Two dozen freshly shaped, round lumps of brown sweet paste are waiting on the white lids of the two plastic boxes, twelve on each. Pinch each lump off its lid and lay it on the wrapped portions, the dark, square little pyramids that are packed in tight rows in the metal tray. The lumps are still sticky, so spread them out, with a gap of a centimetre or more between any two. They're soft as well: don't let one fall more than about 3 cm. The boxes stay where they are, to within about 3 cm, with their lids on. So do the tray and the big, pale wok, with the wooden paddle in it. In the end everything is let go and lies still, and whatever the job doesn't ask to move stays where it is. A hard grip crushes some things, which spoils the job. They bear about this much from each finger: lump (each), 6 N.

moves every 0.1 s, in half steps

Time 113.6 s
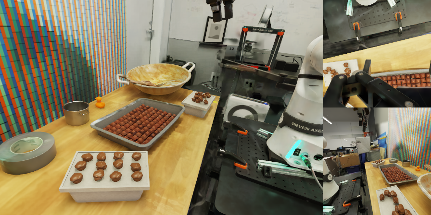C525 R542495389529596496443514419083e637428361

R499522521501500504460
R498544542501500507460
R499544544501500507460
R504556558502498509468
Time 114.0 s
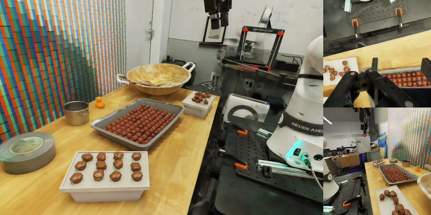C525 R541499392526596495442512420060e637428362

R503560566502498509477
R504568573503498510485
R504574578503498510494
R504576580503496510500
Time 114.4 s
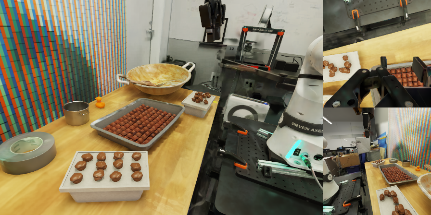C525 R540508401522597496441510420040e637427362

R503576579503496510500
R503576579503496510500
R503576579505496509500
R504574578505496509500
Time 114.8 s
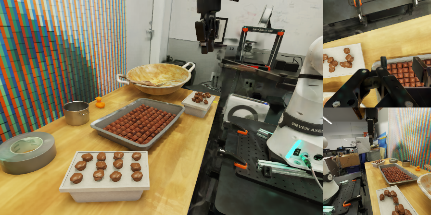C525 R540519412517599497441507420040e635427364

R504574578505496509500
R503574579503496510500
R503574579503498510500
R503574579502498509500
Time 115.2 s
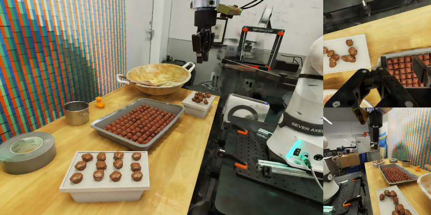C525 R539530422512599497441505420040e631426367

R503576579503496508500
R502576577503496508500
R502576577503496508500
R502576577503496508500
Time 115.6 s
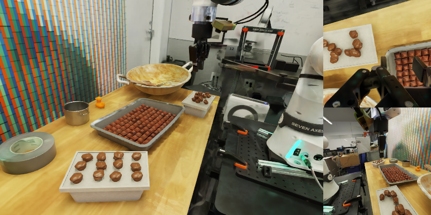C525 R539540433507600498440503420040e625425372

R504570573503496508500
R504554558502496506500
R504546550502496506500
R503538543504496505500
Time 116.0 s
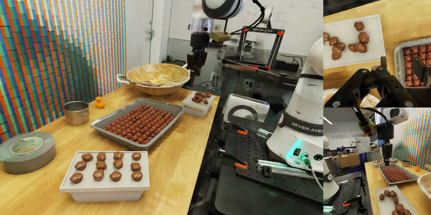C525 R539549441504600499441501419040e618424377

R502532539504498505500
R504530535
R506526531501498504500
R505522526
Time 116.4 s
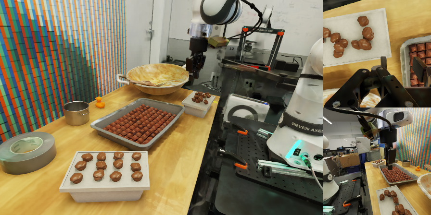C525 R539553445502600499441501420040e615425380

R504518525
R502516522
R500514520
R499514521501498504500
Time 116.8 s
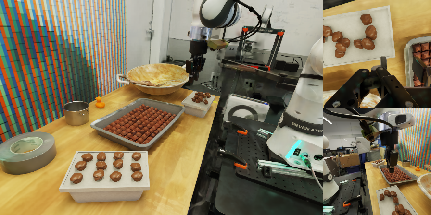C525 R539555447502600500441501419040e613425382

R499510518
R498506514
R500502510
R499500508
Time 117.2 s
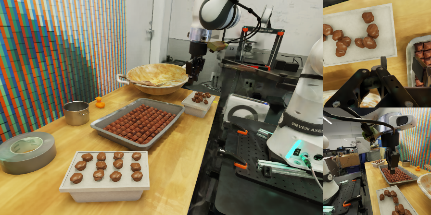C525 R539557448501600500441501419040e612425383

R499498508
R499498508
R499498506
R498500504
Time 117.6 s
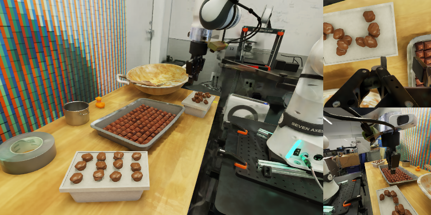C525 R539557449500600500441500419040e612425383

R498500501
hold
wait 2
R514508515500514500500
R528518529500530500500
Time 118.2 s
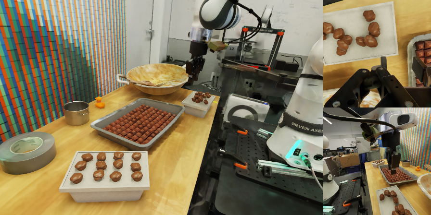C525 R540557450500600500440500420040e612425383

R545528548500542500500
R557536560499550498500
R546530546499540498500
R546532546500540497500
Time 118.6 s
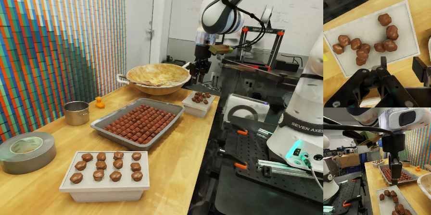C525 R548561458500600499426499433040e610425386

R544532547502544499500
R533524535502536499500
R539528543502538499500
R544530550500542500500
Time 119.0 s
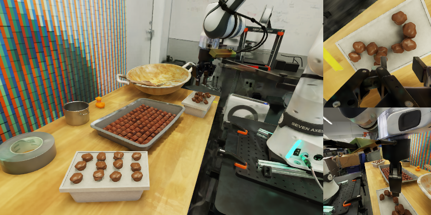C525 R554565465500600500415500447040e609426390

R533524540499536498500
R539526543499538498500
R535526541500536497500
R533526540502536499500
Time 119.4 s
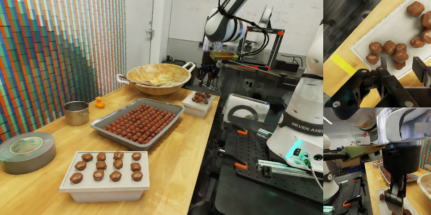C525 R560569471500600500408499462040e607427394

R522520528502526499500
R518516524499524498500
R515514519499522498500
R513512517499522498500
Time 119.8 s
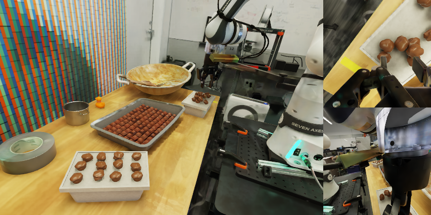C525 R564571476500600500404500471040e605428397

R513510517500520500500
R511510514500518500500
R510508513500516500500
R510508513500516497500
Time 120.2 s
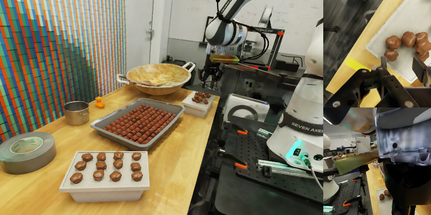C525 R566572478499600500403499477040e604429399

R509508511500514497500
R507506509500512497500
R504506505502510499500
R501502502500508500500
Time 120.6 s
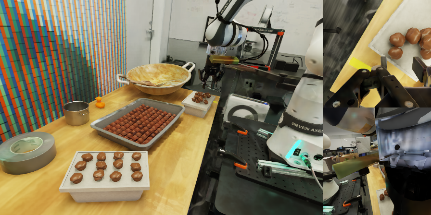C525 R568573480500600500402500481040e603430400

R499502498500506500500
R498500497499506498500
hold
hold
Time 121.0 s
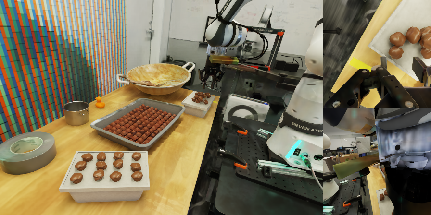C525 R568573480499600500402499483040e603430400

R499500496
R499500496
R499500496
R499500496
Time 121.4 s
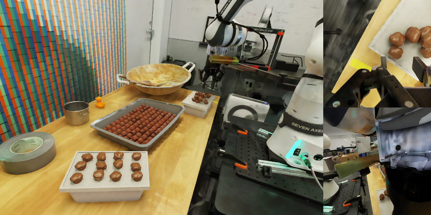C525 R568574480500600500401500484040e603430400

hold
hold
hold
hold
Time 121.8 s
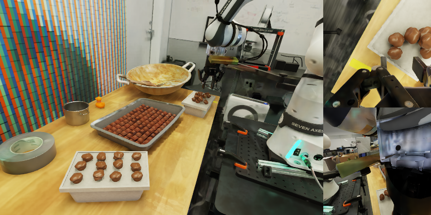C525 R567574480500600500401500484040e603430400

hold
hold
hold
hold
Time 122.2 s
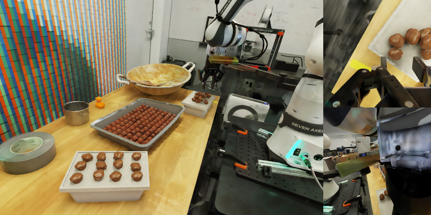C525 R567574479500600499401500484040e603430401

hold
R496522505503500500500
R492548509504500502500
R493560511
R491566512505500504500
R496550505502500503500
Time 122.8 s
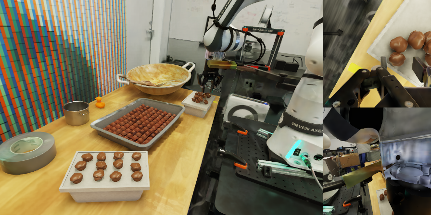C525 R567580479502600499401502484040e600432404

R502530503500500503500
R502514506501500504484
R499504508502500506484
R499500508502500506486
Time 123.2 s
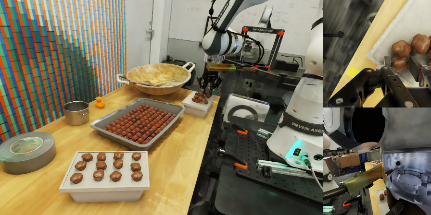C525 R568583479503600499401502484027e598433406

R499500508502500506494
R499502506502500506500
R499502506502500506500
R499502506504498505500
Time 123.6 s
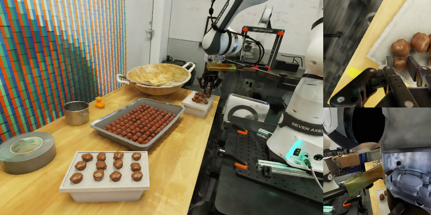C525 R568582479501600499401501485024e598433406

R501502504
hold
R500504497
R501504494
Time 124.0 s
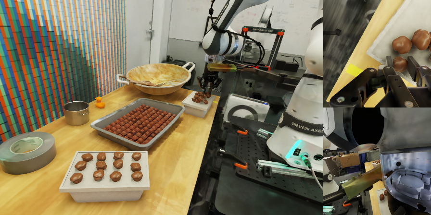C525 R568583480500600500401500484024e598433406

R501482494
R502462496
R500434497
R502406496
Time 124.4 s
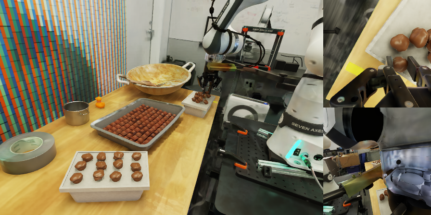C525 R567580481499600501401499483024e599432405

R505416491
R510434490
R511458489
R513476485496504495500
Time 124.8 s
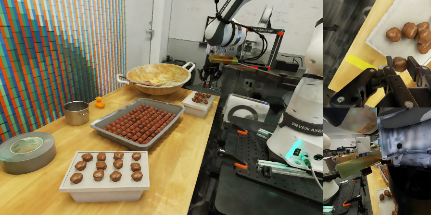C525 R566573481497600502402498482024e603430400

R513486485495504494500
R515486486495504494500
R510486490496502495500
R504486495
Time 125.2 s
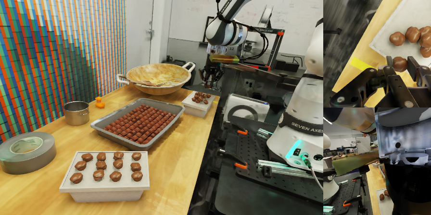C525 R568572480500600500401500483024e604429400

R499490496
R499494498
hold
hold
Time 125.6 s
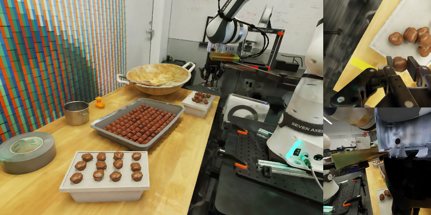C525 R568570479500600499401500483024e605429398

R500504500
R500504500
R498504501
R500502503
R500502503
R500502503
R500502503
R500502503
R498502504
R498502504
R500502503
R500502503
R498502504
R480504480501490502500
R460506458501480502500
R456506453501478502500
R446504440503476500500
R444502435503476500500
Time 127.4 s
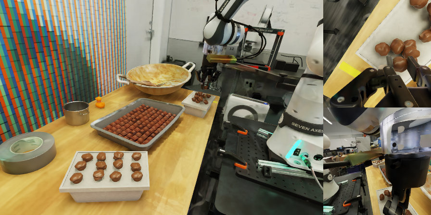C525 R561572473501600498403501474024e604429397

R439498428502476503500
R452496438502482503500
R451494437504482505500
R450492435504482505500
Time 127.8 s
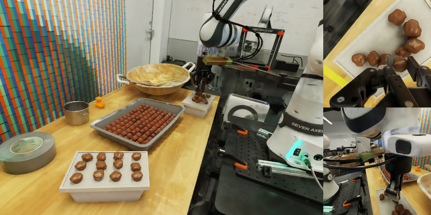C525 R553574464501600498407501463024e602429395

R444494427504480505500
R455492439502484503500
R454494437504484502500
R451494437504484502500
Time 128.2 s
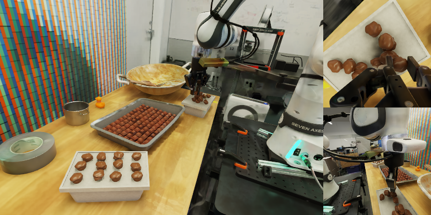C525 R545574455502600498411501454024e601428393

R444494427502482503500
R452494438502486503500
R451494437504484505500
R451494437504484505500
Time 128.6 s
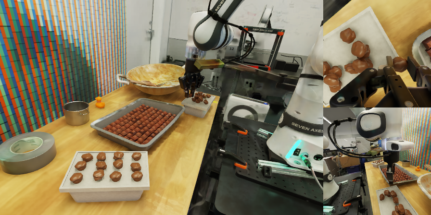C525 R537574445502600498416501446024e600428391

R443496430502480503500
R455496442502486503500
R451496440502484503500
R448498439502484503500
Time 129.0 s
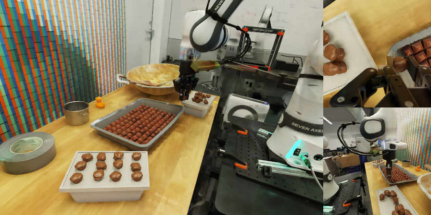C525 R529575436501600499422500438024e598428389

R440500433502482503500
R448500446502486503500
R443502446502484503500
R439504444501482502500
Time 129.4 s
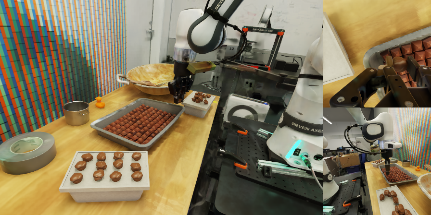C525 R523574426501600499428500430024e597428387

R431506437501480502500
R440508448501486502500
R440520448501484502500
R440530448500484500500
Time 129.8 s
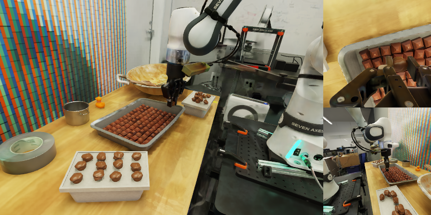C525 R515575418500600500436500423024e593429386

R434538445500482500500
R443536453500486500500
R452546471500492503500
R463552488
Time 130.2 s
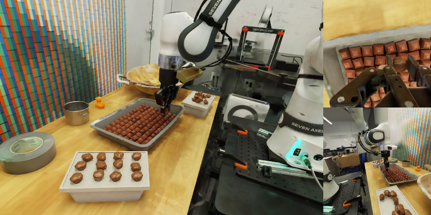C525 R509579411501600500442500418024e587432387

R470556498501500504500
R473554501
R477540500
R481534502
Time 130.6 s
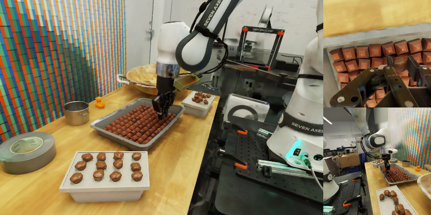C525 R507586410500600500443500418024e582435390

R484528502
R487526503
R487524503
R488520501
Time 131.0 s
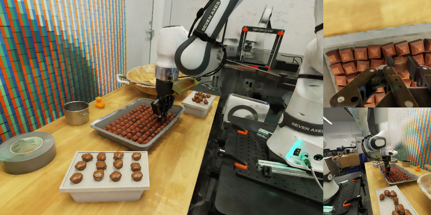C525 R506589410500600500443500418024e579436391

R493514498
R499510496500504500500
R499506496
R499506498
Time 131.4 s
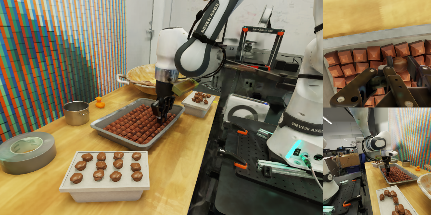C525 R507590410500600499443500418024e578437391

R499504498
R499504498
R499504498
R499504498
R499504498
R497504500
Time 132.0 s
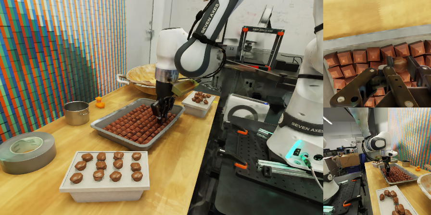C525 R507590410501600499442500419024e578437391

R497502500
hold
hold
hold
